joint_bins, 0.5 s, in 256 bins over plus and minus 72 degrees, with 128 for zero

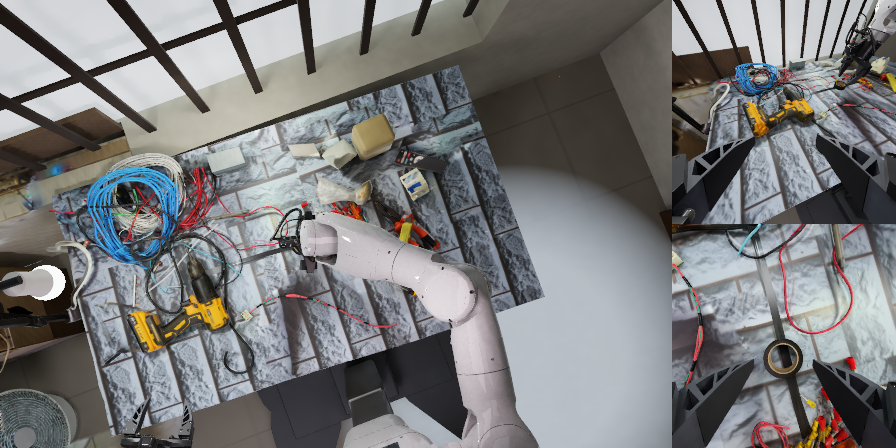R joints -4 -78 -34 -62 73 38 26, 492 0 49, 8 24 -97, 95 -31 0, 73. L joints 123 -78 -154 -121 2 30 -83, 252 419 189, 74 -29 -61, -38 -92 -2, 90. Camera 401 -48 1464, 8 -3 -100, -35 -94 0

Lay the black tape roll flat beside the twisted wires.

122 124 127 136 126 124 129 206 128 128 128 128 128 128 128 255
